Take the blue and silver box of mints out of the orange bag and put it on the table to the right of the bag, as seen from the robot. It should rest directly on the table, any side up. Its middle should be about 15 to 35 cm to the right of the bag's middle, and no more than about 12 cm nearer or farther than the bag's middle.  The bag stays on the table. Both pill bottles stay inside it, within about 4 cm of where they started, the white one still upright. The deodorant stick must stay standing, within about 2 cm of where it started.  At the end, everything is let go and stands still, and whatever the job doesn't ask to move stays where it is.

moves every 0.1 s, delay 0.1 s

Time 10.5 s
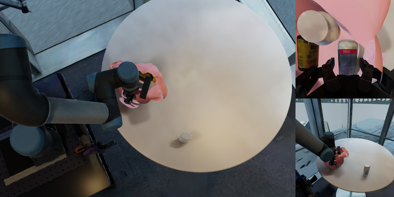C575 R484838345501600500473500404060

R497505500
R497504500
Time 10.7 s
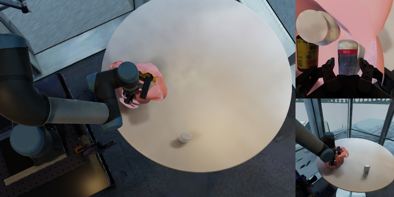C575 R484838345501600500473500404060

R497502500
R498501500
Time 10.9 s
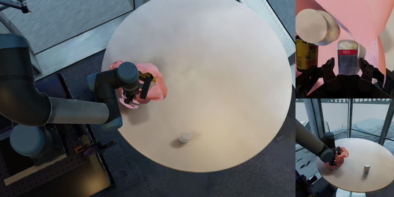C575 R484839345501600500473500404060

R498501500
R498501500
R498501500
hold
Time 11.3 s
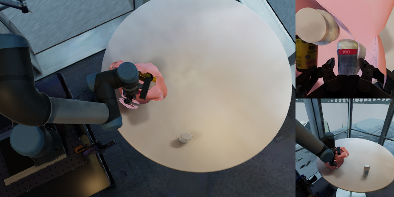C575 R484839345501600499473500404060

hold
R500500500500500500460
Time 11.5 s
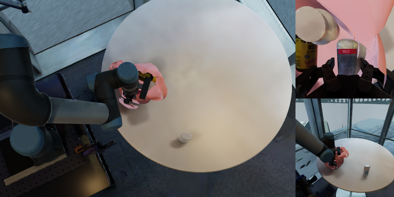C575 R484839345501600499473500404060

R500499500500500500460
R500499500500500500460
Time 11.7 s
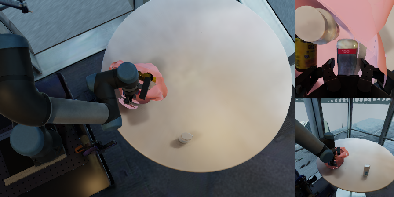C575 R484839345500600499473500404060

hold
R501499500500500500460
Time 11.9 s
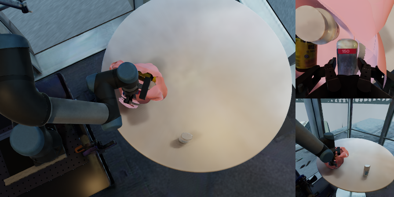C575 R484839345500600499473500404045

R501499500500500500461
R501493501500500500461
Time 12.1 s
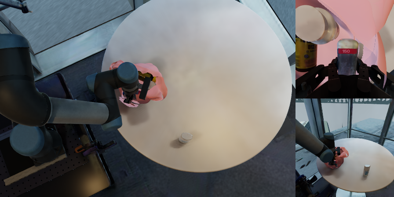C575 R483839345500600499473499404039

R500487501500500500461
R500481502
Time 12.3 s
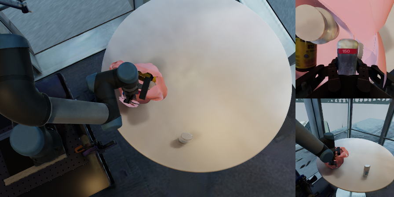C575 R483839345500600499473499404039

R501477502
R501474502
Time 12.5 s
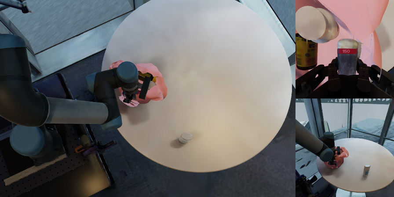C575 R483837345500600499473499404039

R501473502
R501473503
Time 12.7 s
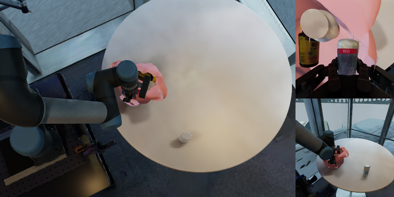C575 R483834345499600499473499404039

R501473503
R501478502
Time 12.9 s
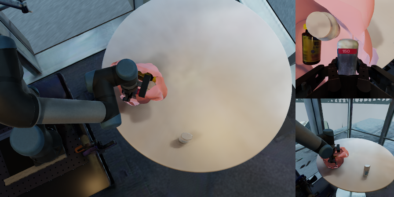C575 R483832345499600499473499404039

R502478503
R502478504
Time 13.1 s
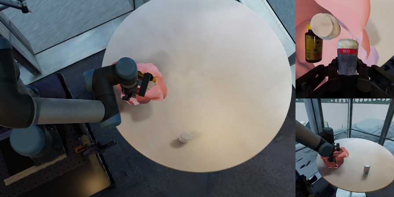C575 R483829346499600499473499404039

R502476505
R503475505
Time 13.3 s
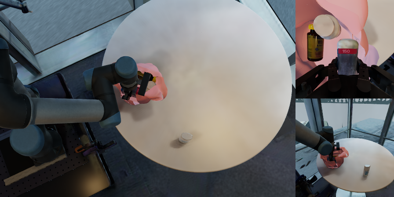C575 R483827346499600499473499404039

R503474505
R503473505
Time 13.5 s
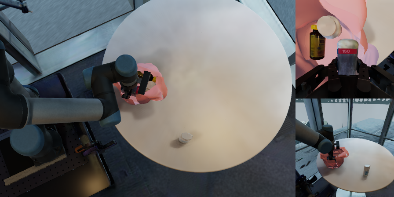C575 R483824346499600499473499404039

R502473505
R502473506
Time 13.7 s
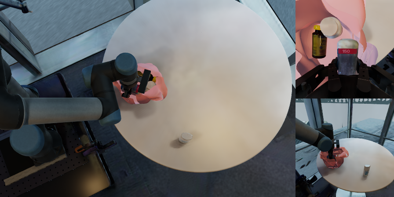C575 R483821347499600499473499404039

R502478505
R502478504
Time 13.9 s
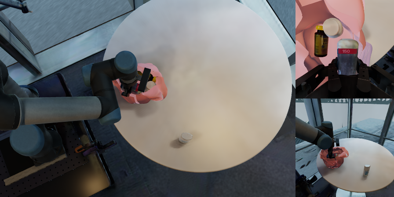C575 R483818347499600499473499404039

R502477503
R502475502
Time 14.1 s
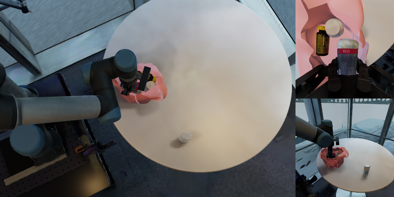C575 R483816348499600499473499404039

R502474502
R502473502
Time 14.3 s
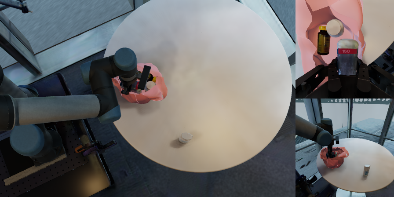C575 R483814348499600499473499404039

R502472502
R502472502
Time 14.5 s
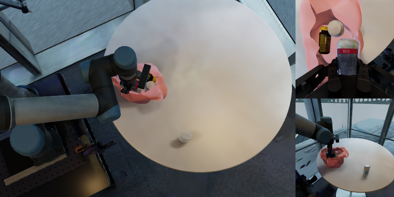C575 R483810348499600499473499404039

R502472501
R502477501
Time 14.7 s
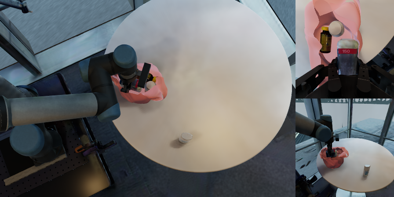C575 R483808348499600499473499404039

R503477499
R504477498
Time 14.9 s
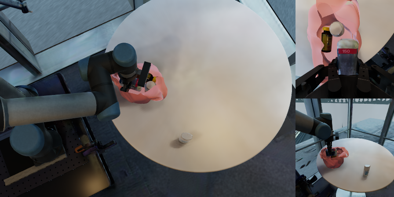C575 R483805348499600499473499404039

R504476497
R505475495
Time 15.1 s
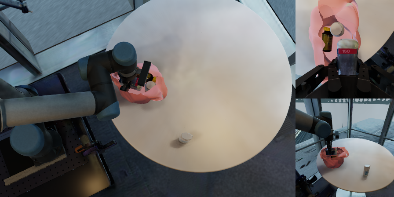C575 R483802348499600499473499404039

R505474494
R505473494
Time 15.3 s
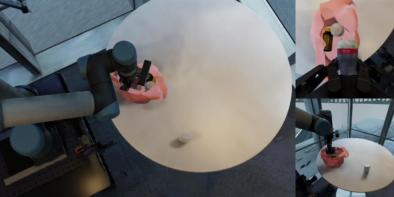C575 R483800348499600499473499404039

R506473494
R506473494
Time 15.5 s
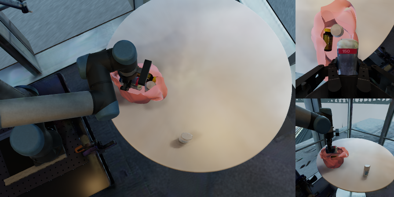C575 R483797347499600499473499404039

R506473494
R505473493
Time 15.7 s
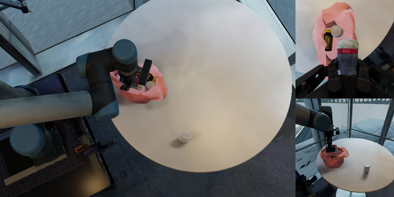C575 R484794346499600499473499404039

R505473493
R505473493
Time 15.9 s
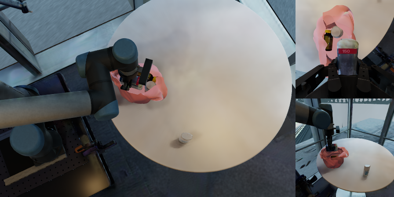C575 R484791345499600499473499404039

R505473493
R505473493
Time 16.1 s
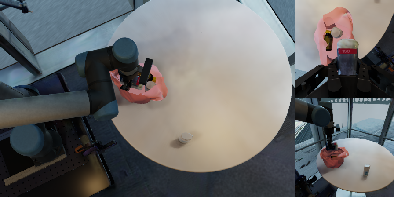C575 R485789345499600499473499404039

R505473493
R505474493
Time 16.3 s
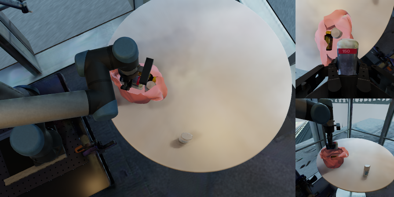C575 R485786344499600499473499404039

R505480495
R504485496
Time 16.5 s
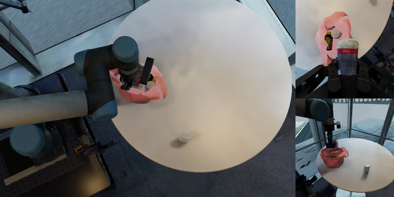C575 R485782343499600499473499404039

R503490498
R503493499
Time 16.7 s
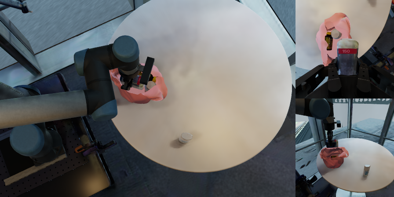C575 R486781343499600499473499404039

R502495499
R502496499
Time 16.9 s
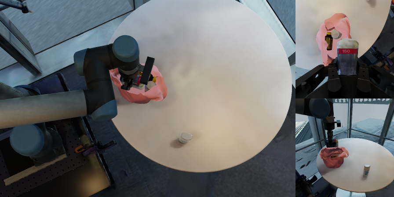C575 R486781343499600499473499404039

R502497499
R501498499
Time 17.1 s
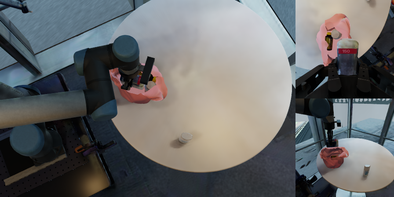C575 R486780343500600499473499404039

hold
hold
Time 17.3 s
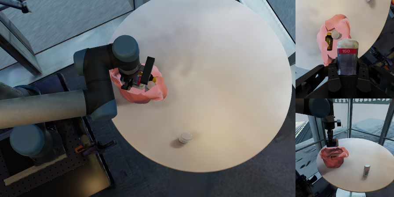C575 R486780343500600499473499404039

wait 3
R506508496
R520527483
R538555463
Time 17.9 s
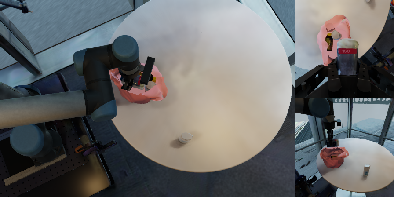C575 R487780342501600499473500404039

R552585438
R544576445
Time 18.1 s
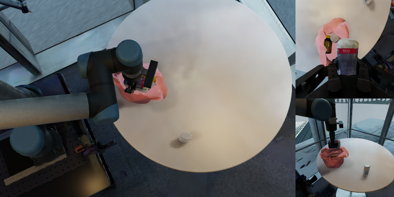C575 R491785339501600499473500404039

R544593428
R537602416
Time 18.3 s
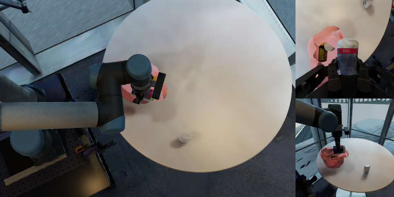C575 R498795331501600499473500404039

R526584431
R518588424
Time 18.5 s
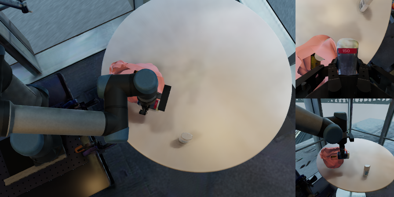C575 R503806322501600499473500404039

R509581429
R503569440
